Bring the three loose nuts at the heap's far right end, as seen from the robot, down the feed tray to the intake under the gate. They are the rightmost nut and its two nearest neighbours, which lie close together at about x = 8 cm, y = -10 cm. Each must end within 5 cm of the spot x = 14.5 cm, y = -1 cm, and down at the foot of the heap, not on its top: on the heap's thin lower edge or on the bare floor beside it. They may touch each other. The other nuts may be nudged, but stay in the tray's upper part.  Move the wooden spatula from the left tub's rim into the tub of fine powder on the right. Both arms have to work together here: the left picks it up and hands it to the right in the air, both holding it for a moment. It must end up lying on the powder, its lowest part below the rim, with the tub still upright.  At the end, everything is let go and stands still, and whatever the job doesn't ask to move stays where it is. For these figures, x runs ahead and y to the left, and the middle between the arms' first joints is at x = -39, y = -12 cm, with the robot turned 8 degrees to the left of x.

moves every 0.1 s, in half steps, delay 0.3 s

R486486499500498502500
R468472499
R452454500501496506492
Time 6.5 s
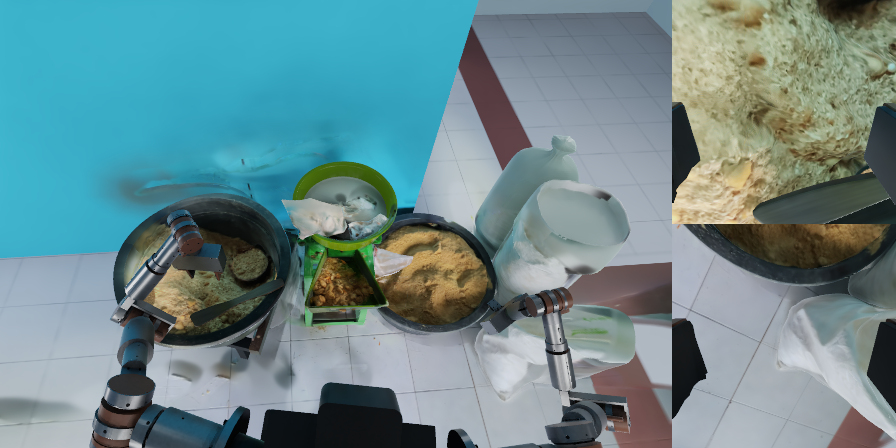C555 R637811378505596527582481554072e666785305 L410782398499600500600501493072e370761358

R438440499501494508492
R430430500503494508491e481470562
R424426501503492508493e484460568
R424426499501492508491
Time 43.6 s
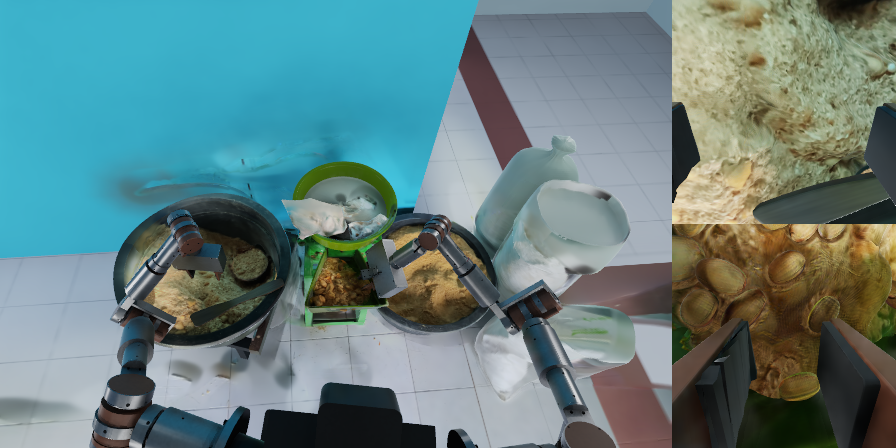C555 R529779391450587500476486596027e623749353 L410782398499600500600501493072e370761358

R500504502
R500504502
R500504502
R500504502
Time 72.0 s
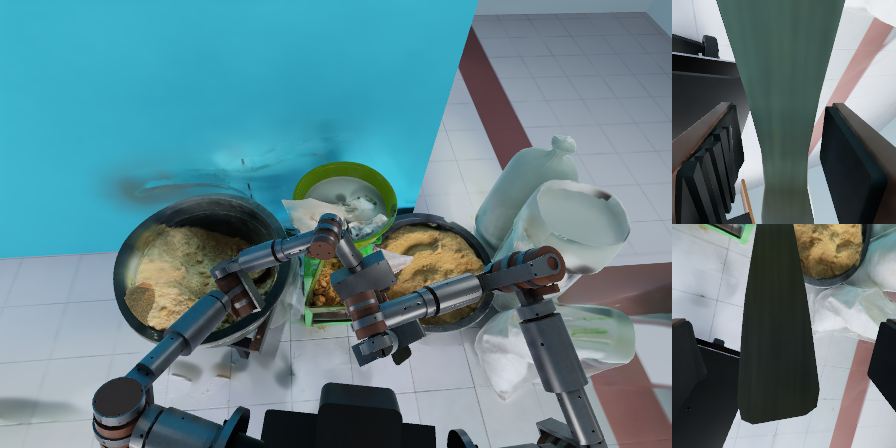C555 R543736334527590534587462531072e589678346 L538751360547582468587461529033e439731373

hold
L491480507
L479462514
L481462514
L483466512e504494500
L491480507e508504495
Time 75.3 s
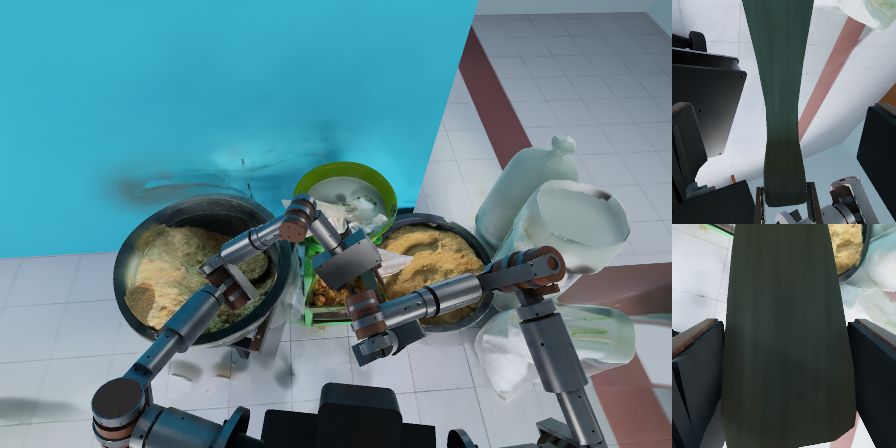C555 R543736334527590534587462531047e589678346 L528733365558576470581452533066e432730376

L492498505
hold
hold
hold
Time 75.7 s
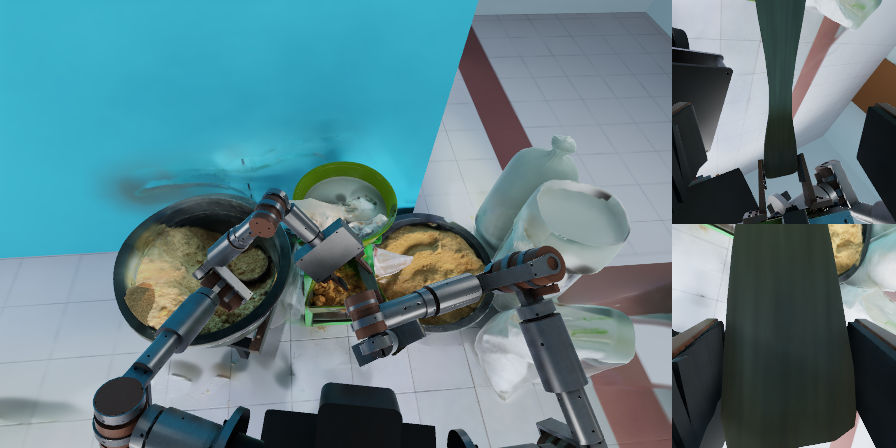C555 R543736334527590534587462531047e589678346 L522727368566570472575444536066e426735376

R507510509496508502490e513506507
R529538532484530505490e549526528
R557574553469560509490e595552548
R582604565459584512490e631574553
R602626567455598508490e654592545
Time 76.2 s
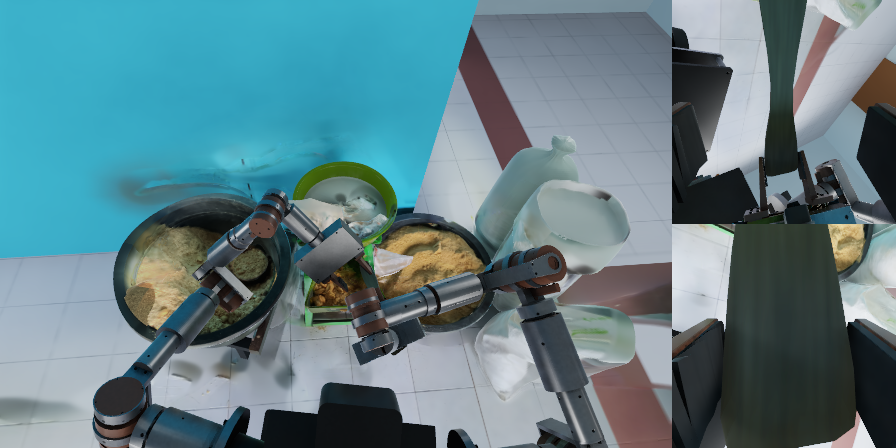C555 R544738335528591530589464527047e593680348 L522727368566570472575444536066e426735376

R611636557456600504490e657596526
R614634542462596499490e647588507
R601610525471578494490e618570494
R565570512484548495490e572542492
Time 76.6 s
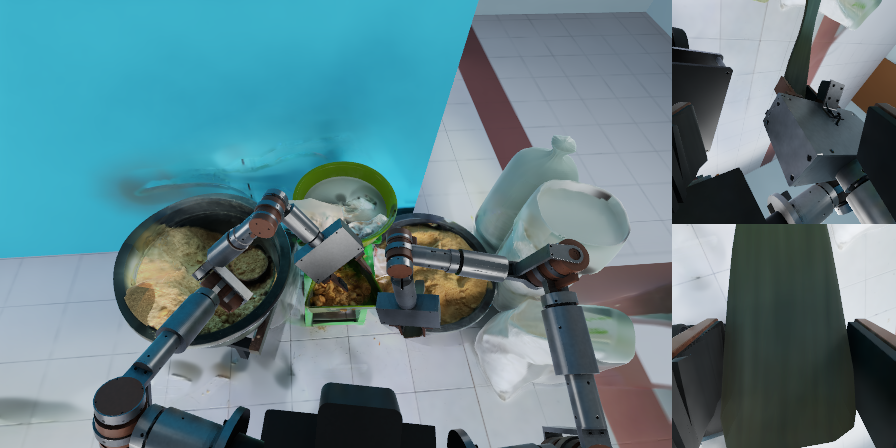C555 R562761348525595483593471476047e619694357 L522727368566570472575444536066e426735376

R526528504494518499490e530516495
R506504501
hold
hold
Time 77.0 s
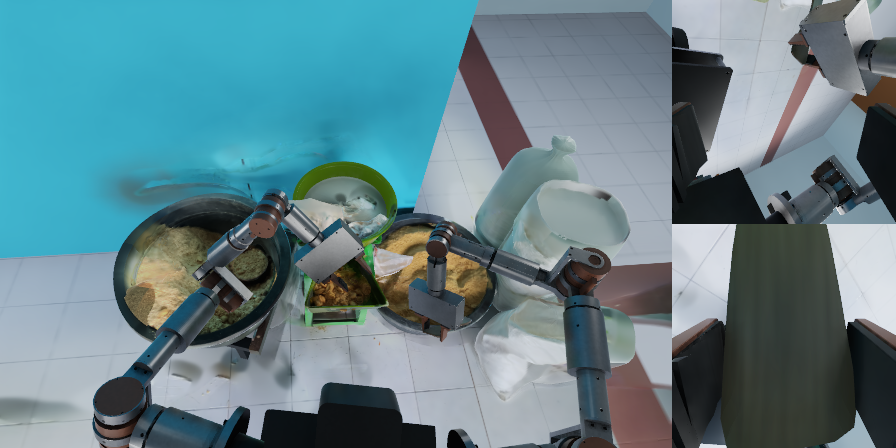C555 R579780353512590458572462441047e641707357 L522727368566570472575444536066e426735376

hold
R497508506e498504500
R490528525506504503490e496514502
R482554550515508507490e496526502
R479580576519510508490e492538503
R480602596525510508490e486548503
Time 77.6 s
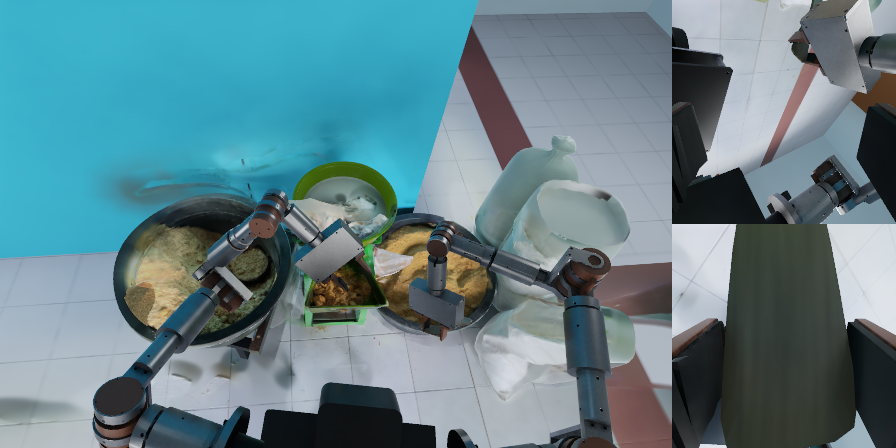C555 R578782355512590458571463440047e641708357 L522727368566570472575444536066e426735376

R486620614531512507490e486558501
R501632624534510503490e484568499
R518644635540506500490e482576496
R538646635542502496490e483578491
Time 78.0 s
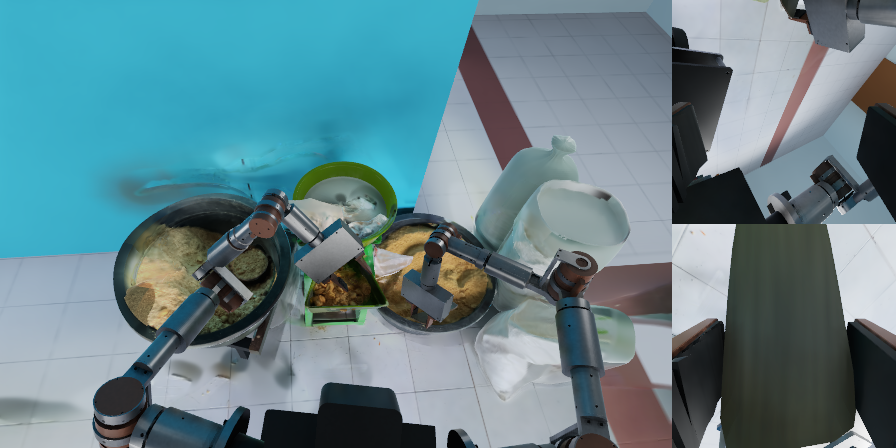C555 R574801374503597475568479430047e639717357 L522727368566570472575444536066e426735376

R557646627539498491490e481582488
R572642616539492487490e480584482
R585638599539484483490e484584477
R591626574534480479490e486580473
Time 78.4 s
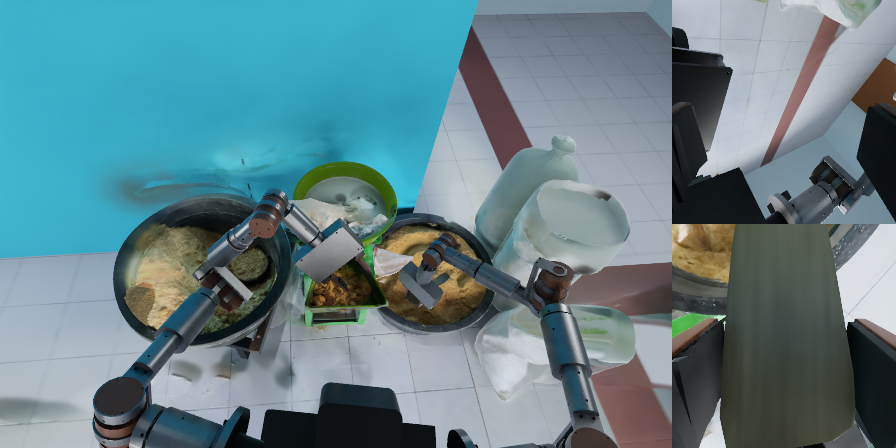C555 R580831405503600506566503425047e636732356 L522727368566570472575444536066e426735376

R593618554530476475490e485578469
R587608535524472474490e485574467
R580596515518472474490e487566467
R566582500514472477490e489556469
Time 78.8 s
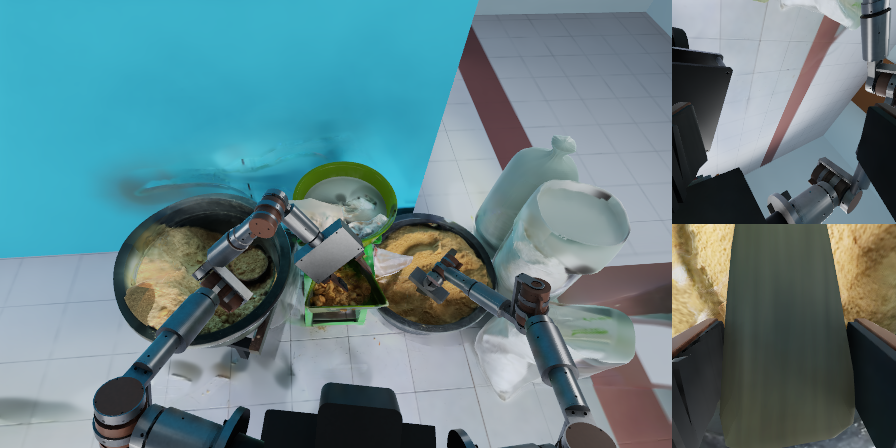C555 R598859427514592537576514437047e632749351 L522727368566570472575444536066e426735376

R553570491510474481490e491548471
R541556486505478484490e494538474
R529542485503482488490e494528482
R515526487501490494490e497514490
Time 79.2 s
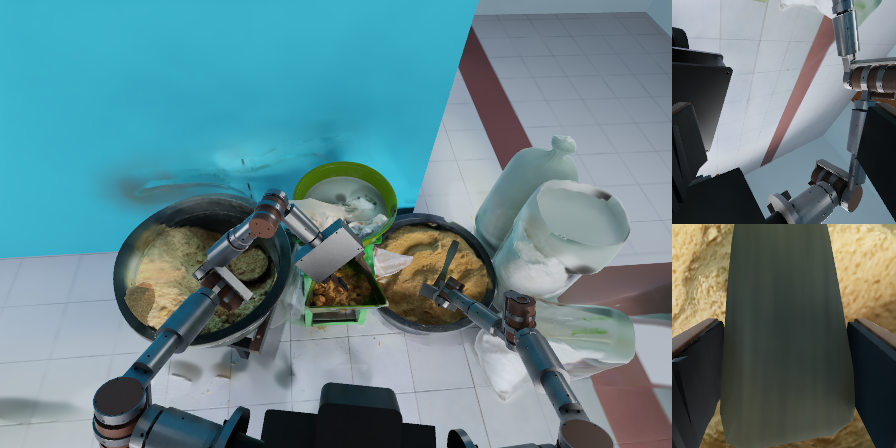C555 R614877431520583553590506457047e629762345 L522727368566570472575444536066e426735376

R507510493e498506496
hold
hold
hold
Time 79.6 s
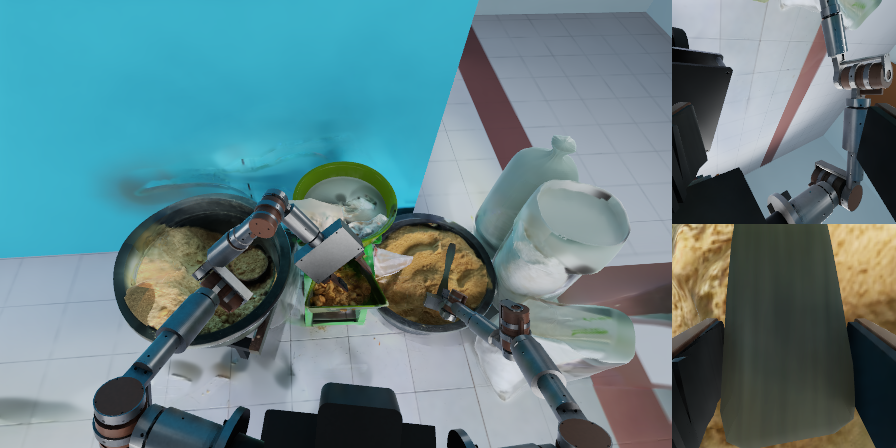C555 R620885428520580557595500467047e628768341 L522727368566570472575444536066e426735376

hold
R500504500
R500510500
R498510500
R498508500
R498506500
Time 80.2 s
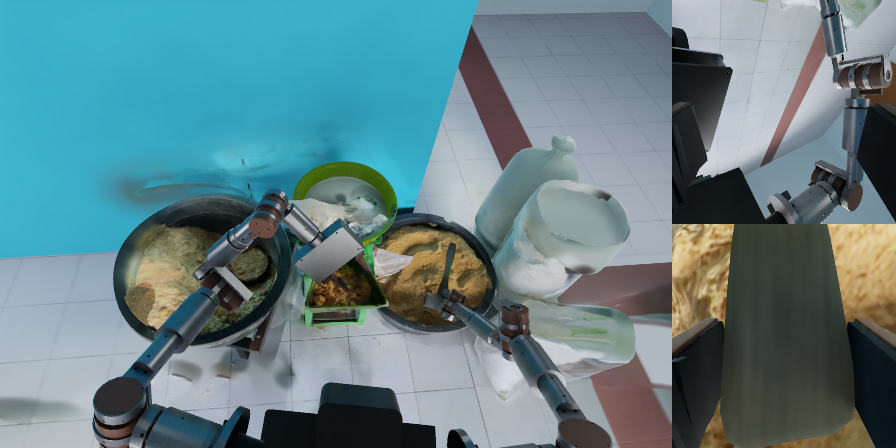C555 R620885429520580557595500468047e627768341 L522727368566570472575444536066e426735376

R500506498
R500502498500500500514
R500500500500500500514
R500500500500500500505
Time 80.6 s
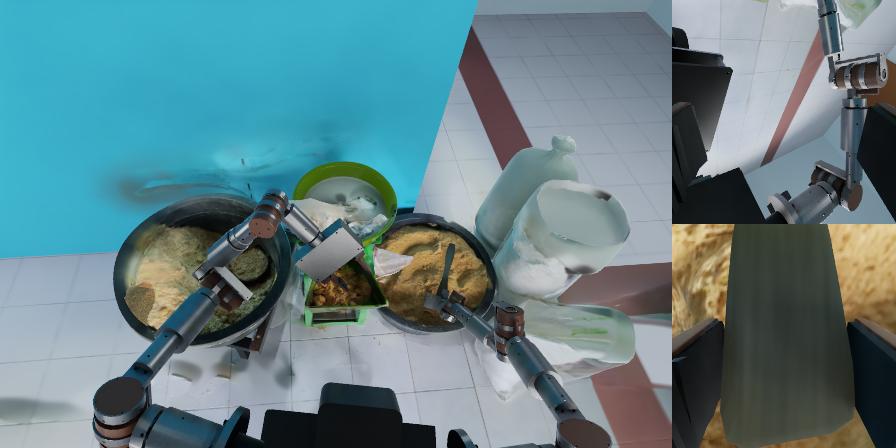C555 R620887429520580557595500468047e625769340 L522727368566570472575444536066e426735376

hold
hold
hold
R499480492
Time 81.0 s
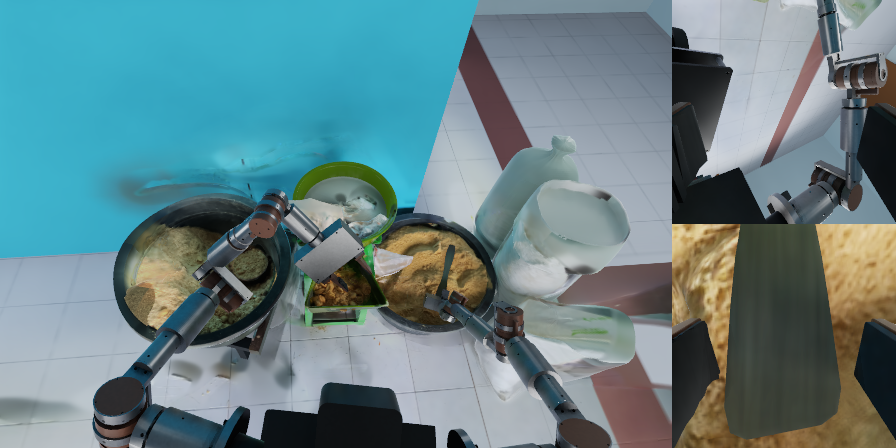C555 R620887429520580557595500468060e626769340 L522727368566570472575444536066e426735376

R499460484
R494430476
R501408468
R497400464
R505398465
R502442480
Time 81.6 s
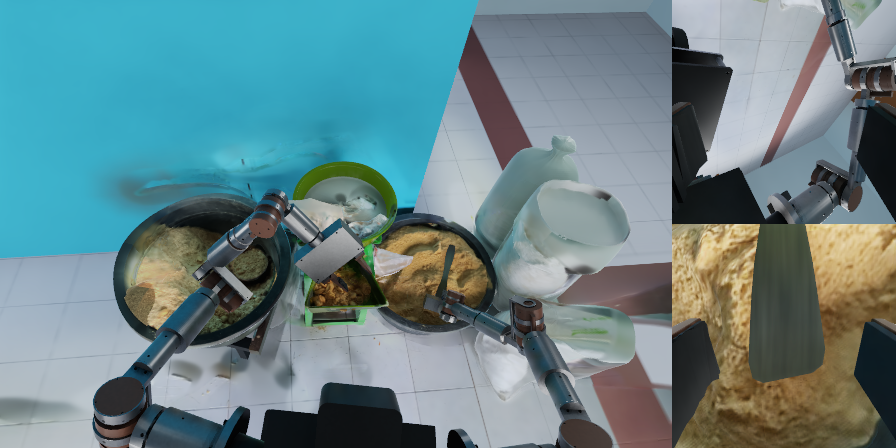C555 R618877423520580556594500467060e639761343 L522727368566570472575444536066e426735376

R504484500
hold
hold
hold
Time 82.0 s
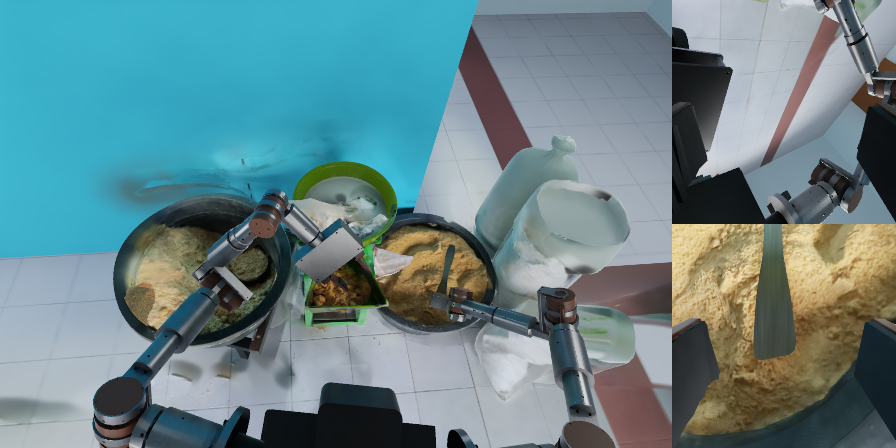C555 R619861418520580557595500468060e652750345 L522727368566570472575444536066e426735376

hold
hold
hold
hold
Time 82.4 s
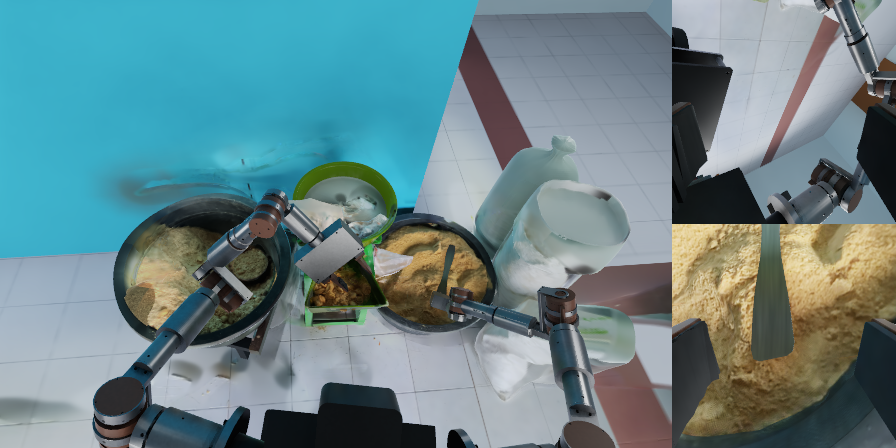C555 R619861418520580557595500467060e653750345 L522727368566570472575444536066e426735376

hold
hold
hold
hold
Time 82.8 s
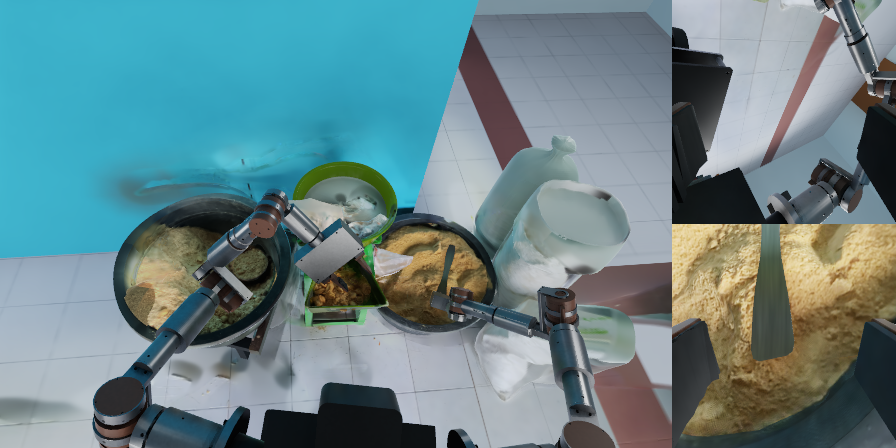C555 R619861418520580557595500467060e653750345 L522727368566570472575444536066e426735376

hold
hold
hold
hold
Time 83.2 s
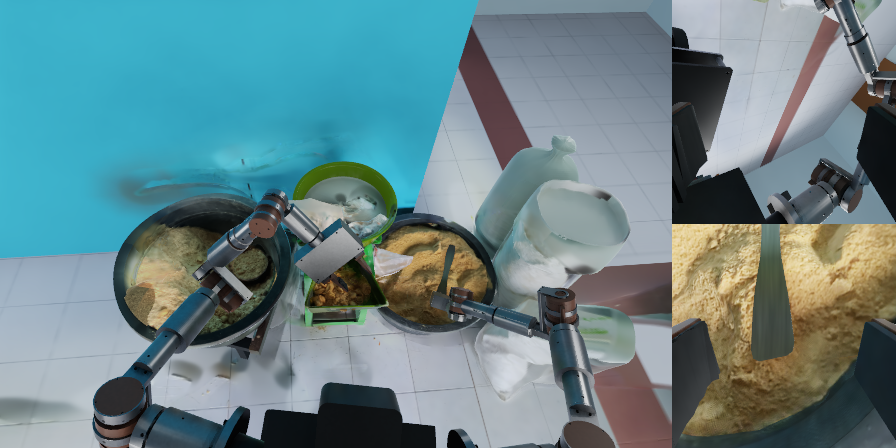C555 R619861418520580557595500467060e653750345 L522727368566570472575444536066e426735376

done
